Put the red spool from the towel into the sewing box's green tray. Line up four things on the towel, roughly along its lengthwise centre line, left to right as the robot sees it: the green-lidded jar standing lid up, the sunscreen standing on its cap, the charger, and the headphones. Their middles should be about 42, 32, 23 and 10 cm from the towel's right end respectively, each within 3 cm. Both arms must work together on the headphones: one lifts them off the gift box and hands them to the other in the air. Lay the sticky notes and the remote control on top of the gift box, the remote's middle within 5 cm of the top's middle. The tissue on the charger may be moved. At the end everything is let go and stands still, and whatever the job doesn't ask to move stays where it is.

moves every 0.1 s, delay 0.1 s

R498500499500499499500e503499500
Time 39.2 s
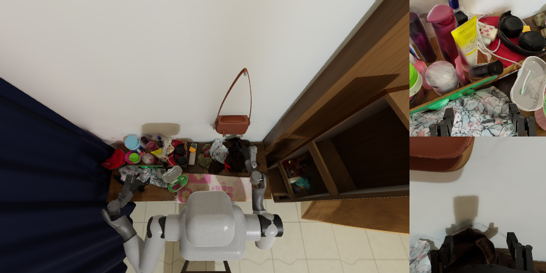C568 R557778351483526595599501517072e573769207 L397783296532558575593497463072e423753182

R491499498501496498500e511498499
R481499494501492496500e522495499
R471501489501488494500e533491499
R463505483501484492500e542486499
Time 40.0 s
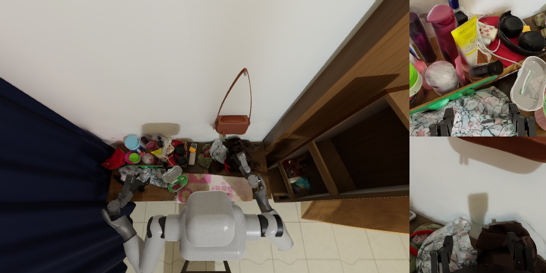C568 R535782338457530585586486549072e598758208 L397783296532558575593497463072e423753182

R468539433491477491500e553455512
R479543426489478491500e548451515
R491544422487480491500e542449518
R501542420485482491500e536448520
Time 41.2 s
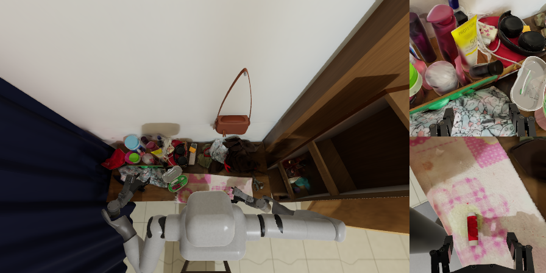C568 R535815269436570530542500591072e631713226 L397783296532558575593497463072e423753182

hold
hold
hold
R495506499500498500494
R490512497500497500494
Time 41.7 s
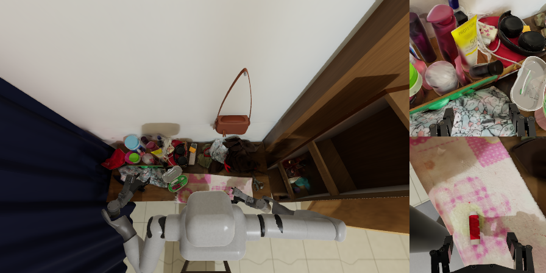C568 R535816268436571529541500591072e631713226 L397783296532558575593497463072e423753182

R489515500500499501488
R492516503500500501488
R493517504500500500488
R493517503500500500488
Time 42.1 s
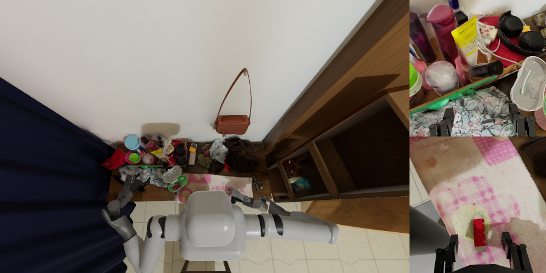C568 R531822268435570528539500592057e629722222 L397783296532558575593497463072e423753182

R493516503500500500490
R494516503500500500494
R495512503
R497508502
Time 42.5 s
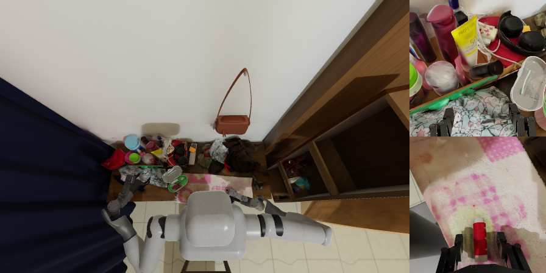C568 R529828269435570528539500592046e626729220 L397783296532558575593497463072e423753182

R499504501500500500494
R500502500500500500494
R501502499500500499488
R501502499500500499488
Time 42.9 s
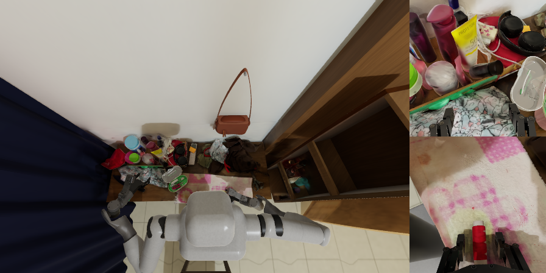C568 R528829270434570528539500592040e625731219 L397783296532558575593497463072e423753182

R501502499500500499488
R501502500500500499488
R501502500500500500488
R501501500500500500488
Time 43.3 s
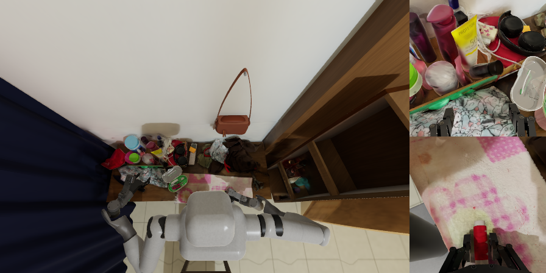C568 R528829270434570528539500592021e625731219 L397783296532558575593497463072e423753182

R501501500500500500489
R501500500500500500491
R501500500500500500491
R501500500500500500494
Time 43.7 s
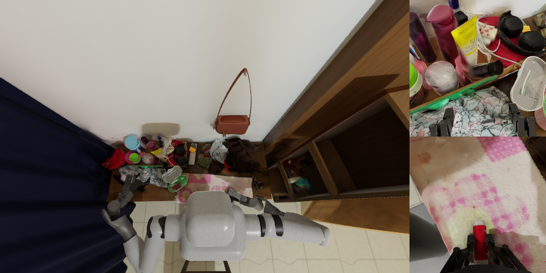C568 R528829270434570528539500592016e625731219 L397783296532558575593497463072e423753182

R501500500500500500495
R500491500500500500504
R500481500
R493473506
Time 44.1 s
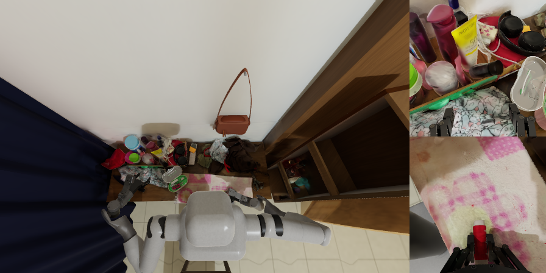C568 R529828270435571528539500592016e626730220 L397783296532558575593497463072e423753182

R488472511
R489481509
R494491504
R498498500
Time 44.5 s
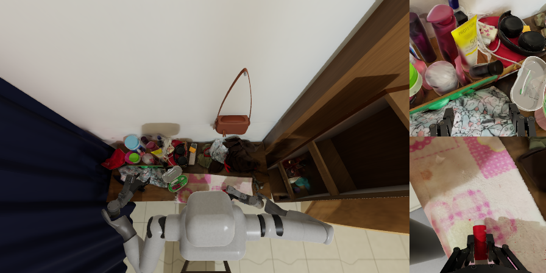C568 R526820273435571528539500592016e627727221 L397783296532558575593497463072e423753182

R498498500
R498498500
R498498500
R498498500
R498498500
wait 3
R487495505500496500500
R474489510500492500500
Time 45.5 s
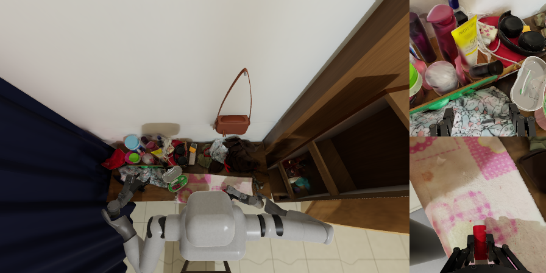C568 R525820272435571526537501593016e626729222 L397783296532558575593497463072e423753182

R477489511501494501500
R477489511501494501500
R473489510500491500500
R466484515501490500500
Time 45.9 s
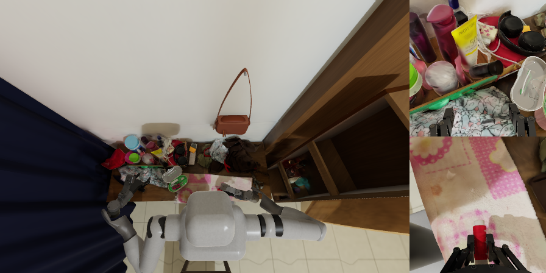C568 R514815276432571517526501597016e623736225 L397783296532558575593497463072e423753182

R476488512502493500500
R475488512502493501500
R472489511500491500500
R466485515501490501500
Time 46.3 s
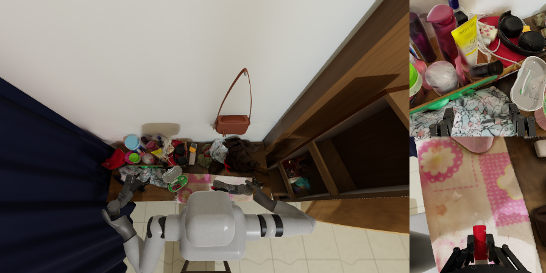C568 R505811279431571511516501599016e618745230 L397783296532558575593497463072e423753182

R477490512501493501500
R476491511501493500500
R471492510500490499500
R464488513501488501500
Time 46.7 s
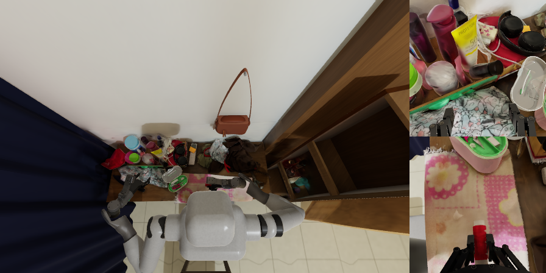C568 R492807283429571500501501600016e609753242 L397783296532558575593497463072e423753182

R476493511502493500500
R476495510501493500500
R470495508500490500500
R464493513501488500500
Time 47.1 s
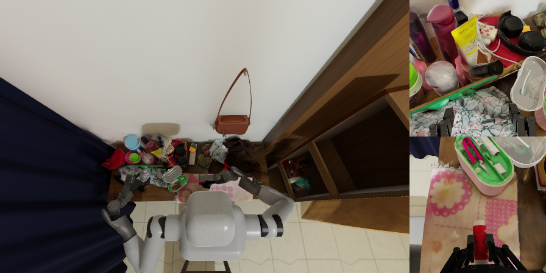C568 R481804286430571491488501599016e600757254 L397783296532558575593497463072e423753182

R475495509501492500500
R475497509501492500500
R469500506500489500500
R463498509501487500500
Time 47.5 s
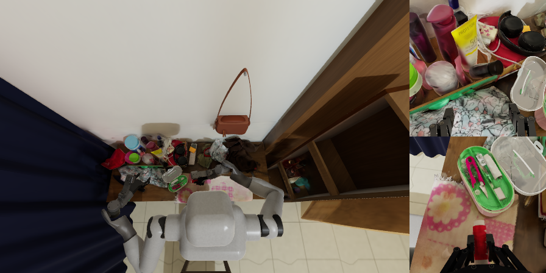C568 R472803288431570482476501597016e590758264 L397783296532558575593497463072e423753182

R475499507501492500500
R475500508501492500500
R469502506501489500500
R462500508501487500500
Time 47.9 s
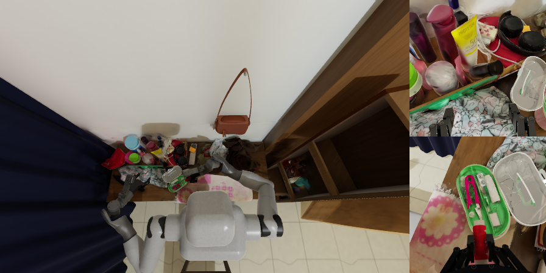C568 R458802291435570472460500592016e575756275 L397783296532558575593497463072e423753182

R476500506501492499500
R477507505501494499500
R473515502500492500500
R480511500500494500500e475488512
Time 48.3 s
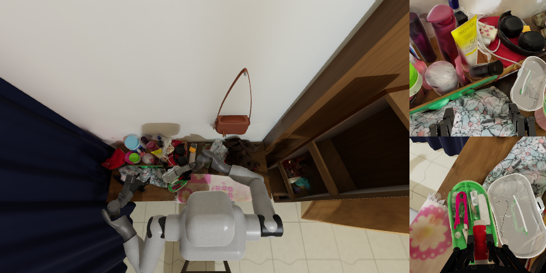C568 R447805292438570464449500586016e562752281 L397783296532558575593497463072e423753182

R491514499e489492508
R495520499
R496519497
R498514498
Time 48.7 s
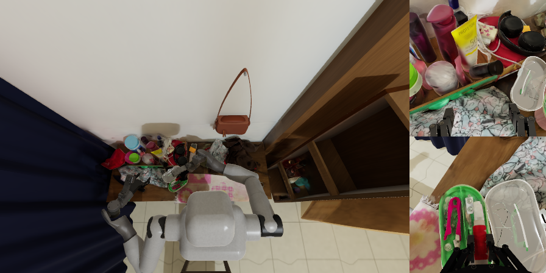C568 R444810292439570463448500585016e556751283 L397783296532558575593497463072e423753182

R500507499500500499515
R502506499500501499515
R501504499500500499511
R501504499
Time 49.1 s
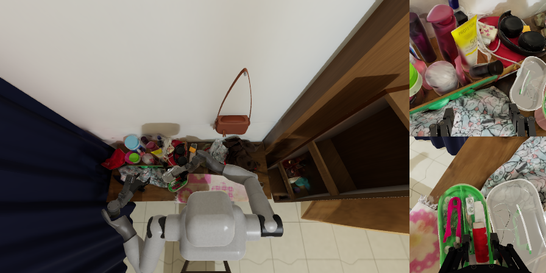C568 R443811291439570463448500585028e555751283 L397783296532558575593497463072e423753182

R501504500
R501503500
R501503499
R504494501
R506485502
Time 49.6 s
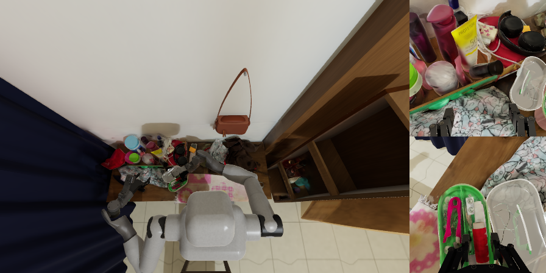C568 R444811291440570463448500585029e556751283 L397783296532558575593497463072e423753182

R507478505500500500509
R507474506500500501509e513487512
R507475506501500501517e513485512
R508478507502500500513
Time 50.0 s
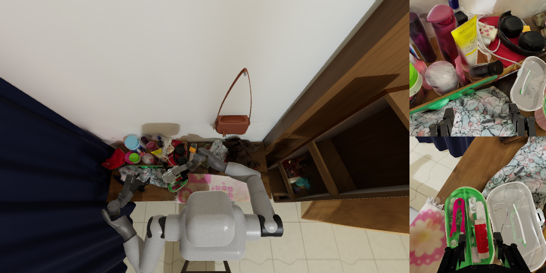C568 R447802293440570463448500585042e560748286 L397783296532558575593497463072e423753182

R504487504501500500508
R501495502
hold
hold
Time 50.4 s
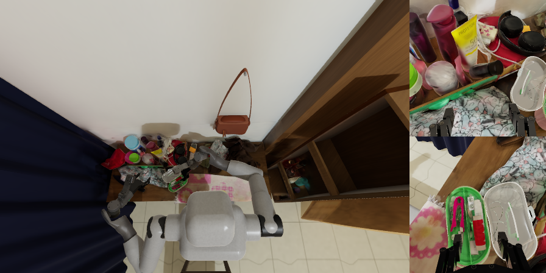C568 R448799294439571463448500585049e562746287 L397783296532558575593497463072e423753182

R499499500e501501499
R496497501502501504500e502506495
R491494503505501509500e505514488
R489492505508502512500e508521481
R489488509510504515500e510526475
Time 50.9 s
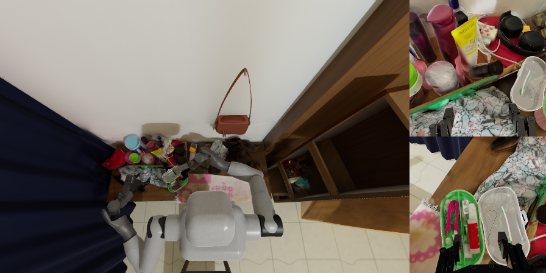C568 R446797295434568468449490585049e563749284 L397783296532558575593497463072e423753182

R491484514512506518500e512529468
R497482521514509519500e514531461
R506481527517512518500e515531454
R518481531519514516500e517529449
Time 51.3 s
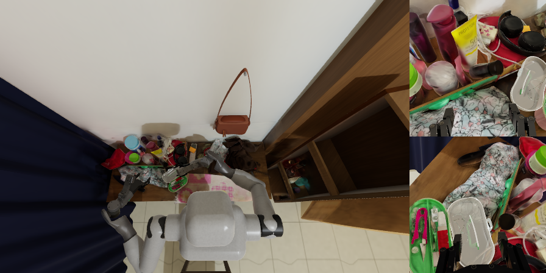C568 R444790305415552493467457584049e569761269 L397783296532558575593497463072e423753182

R531482533520515514500e517525444
R545485534522516511500e518520440
R557490531523516506500e518515438
R565495524522516501500e517509437
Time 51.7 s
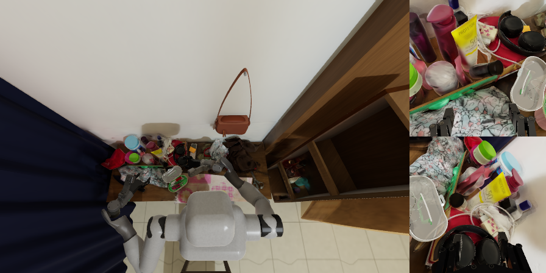C568 R457783319409536522489430571049e575769250 L397783296532558575593497463072e423753182

R569498516522514497500e517503438
R569501506521511493500e516498440
R567503499519509490500e515493444
R562505492517507488500e514489449
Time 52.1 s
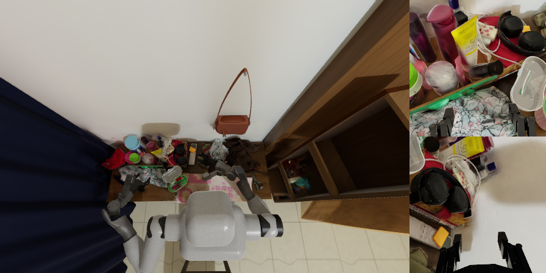C568 R484782325418529548495411545049e582770227 L397783296532558575593497463072e423753182

R554506487514504487500e513487455
R544506485511502487500e510487463
R535505486509501489500e508488471
R525504488506500491500e506490478
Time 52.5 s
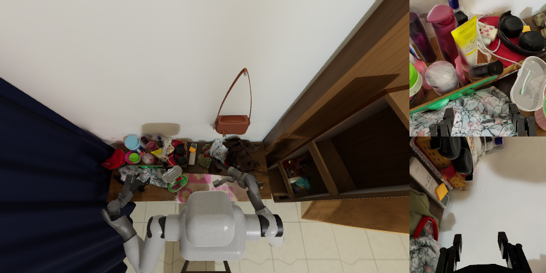C568 R504783321426532559480405526049e587766210 L397783296532558575593497463072e423753182

R515504492503500494500e504494488
R506501497e502497495
R502501499
hold
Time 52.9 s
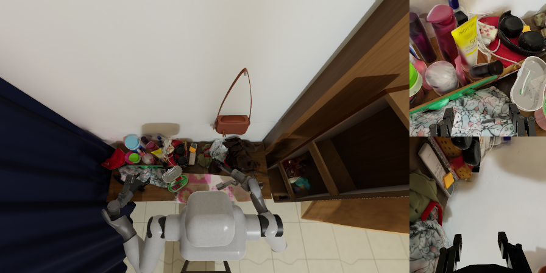C568 R509784319428534560474406522049e588763205 L397783296532558575593497463072e422753183

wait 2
L497500506500499500500e496501503
L488502522501496499500e484502512
L477503541501493498500e470503524
L468506552499490498500e460501534
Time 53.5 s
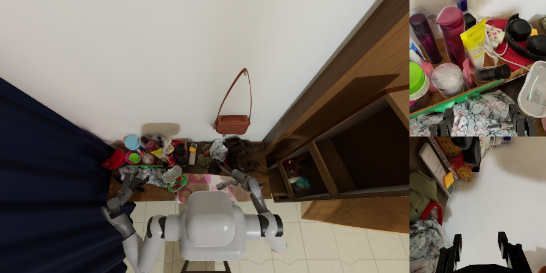C568 R509784319428534560474406522049e588763205 L391784304528557577595496469072e416753187

L461508556496489500500e455497541
L457510552494488502500e456492543
L455507544493488505500e461488540
L461505532493490505500e470487532
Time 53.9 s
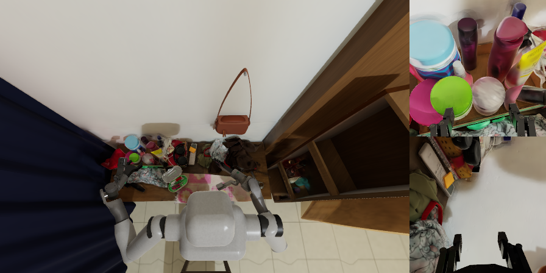C568 R509784319428534560474406522049e588763205 L374787324512564576599497487072e401751200

L474501519496494504500e481490521
L489500507498498502500e492496509
L498501501
hold
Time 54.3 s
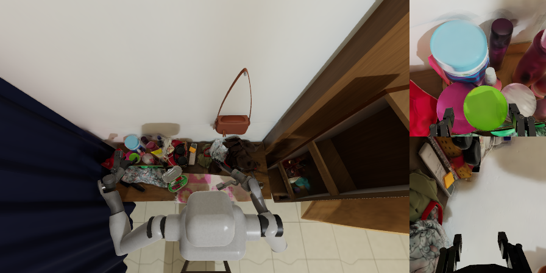C568 R509784319428534560473406522049e588763205 L367788328506567574600500492072e395749207

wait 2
L503505500
L507510499
L506513501
L504513505
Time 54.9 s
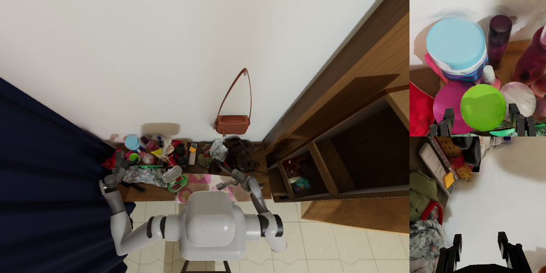C568 R509784319428534560473406522049e588763205 L368790328506567574600500492072e396749207

L501510505
L501511504
L500512505
L500510504
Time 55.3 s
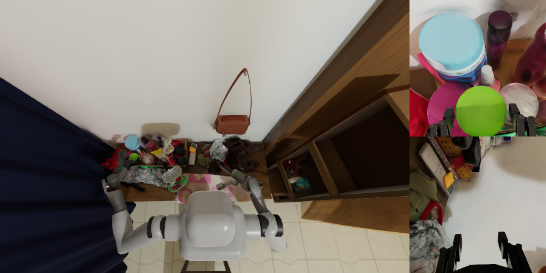C568 R509784319428534560473406522049e588763205 L369794330506567574600500492072e396751208

L500508504
L500508504
L501506502500500500490
L500502501500500500490
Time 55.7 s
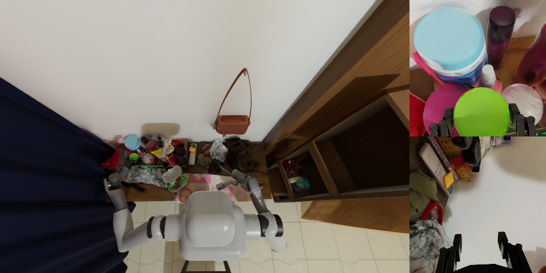C568 R509784319428534560473406522049e588763205 L369798332506567574600500492071e396751210

L500501500500500500481
L500501500500500500481
L500501500500500500490
L500501500500500500490
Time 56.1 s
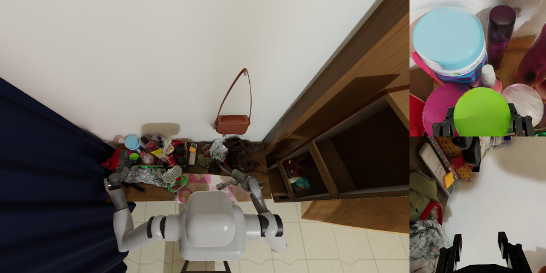C568 R509784319428534560473406522049e588763205 L369798332506567574600500492066e396751210

L500493500500500500490
L500485500
L500471500
L500463500
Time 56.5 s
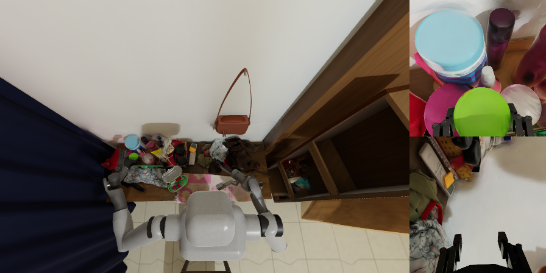C568 R509784319428534560473406522049e588763205 L369793331506568573600499492066e396750209

L499458496
L499458492
L499458489
L500458487
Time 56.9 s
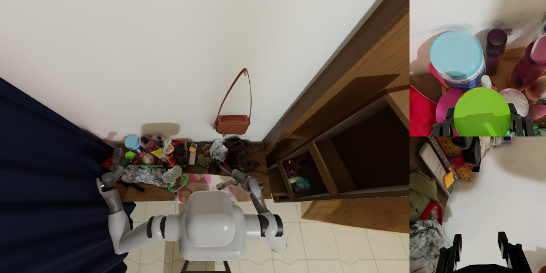C568 R509784319428534560473406522049e588763205 L369780329506567574600499492066e394747208

L500463488
L499467490
L499481494
L500492498e497493496
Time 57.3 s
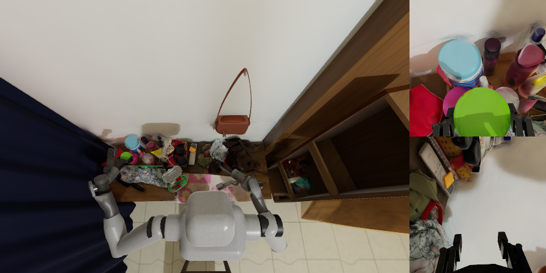C568 R509784319428534560473406522049e588763205 L369767325506567574600500492066e392744205

L501499500e498495497
hold
L500498500
L500498500
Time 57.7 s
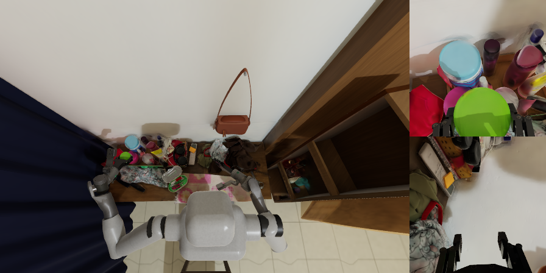C568 R509784319428534560473406522049e588763205 L369766324506567574600500492066e392743205

hold
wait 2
L501500501e500500501
L505501504500501500490e500501502
L511503508500503500490e499501504
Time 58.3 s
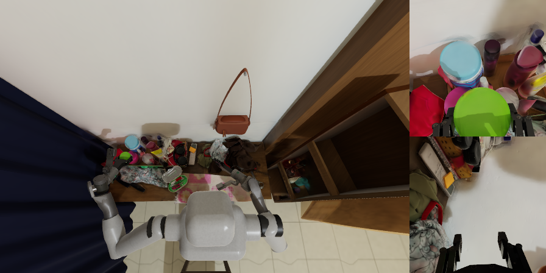C568 R509784319428534560473406522049e588763205 L369766324506567574600500492066e391743205

L518504513501505501490e498501507
L524505516501507501490e498502508
L531506518501508501490e497502511
L536506521502509502490e497501512
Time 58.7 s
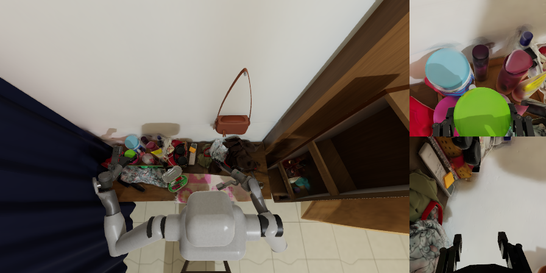C568 R509784319428534560473406522049e588763205 L378768330512567574599502483066e391743208

L542507522502511502490e496501514
L546507522502513503490e495501517
L550507522502513503490e495500518
L554508520502514503490e495499519
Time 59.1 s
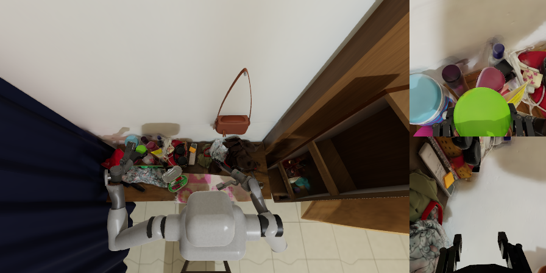C568 R509784319428534560473406522049e588763205 L393771338520565573595505469066e389744213

L559508518503515503490e495498519
L561508515503515503490e495497519
L563509510503515503490e495496520
L563509506503516503490e495495520
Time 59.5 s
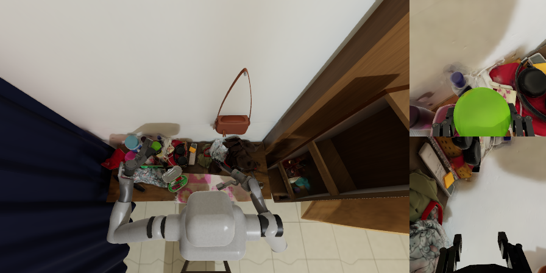C568 R509784319428534560473406522049e588763205 L417775345532564570587511451066e387743220

L564511501503516503490e495494520
L562512497503516503490e494492520
L561513491502516503490e494491520
L557514486502515503490e494490519
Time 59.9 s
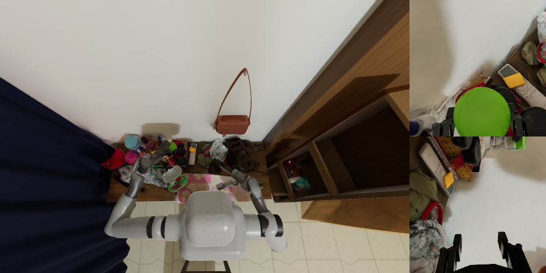C568 R509784319428534560473406522049e588763205 L445780345545562563571517432066e384739228

L554515481502515502490e495489517
L549517477501514502490e495488516
L543518473500513502490e495487516
L538519470500512502490e495486514
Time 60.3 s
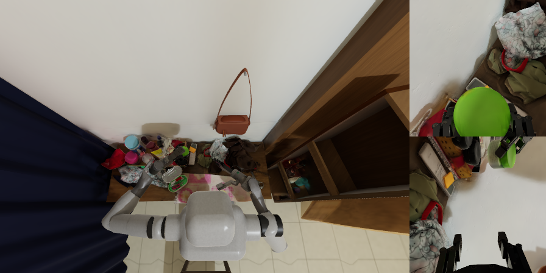C568 R509784319428534560473406522049e588763205 L465787336556563555556520420066e382735235

L533520467499511502490e495485512
L528520465498510501490e495485511
L522519464498509500490e495485508
L517519463498508500490e495485506
